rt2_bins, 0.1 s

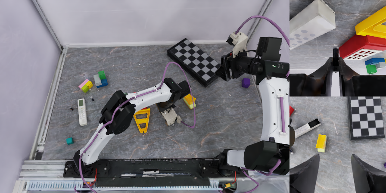R 336 -277 297, 66 49 -57, 58 -81 -1, 55. L 326 -12 57, 25 23 -94, -50 86 8, 9. Camera -164 13 955, 49 3 -87, 0 -100 -3

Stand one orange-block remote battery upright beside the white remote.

0 128 128 128 128 128 128 88 128 128 125 127 128 128 255
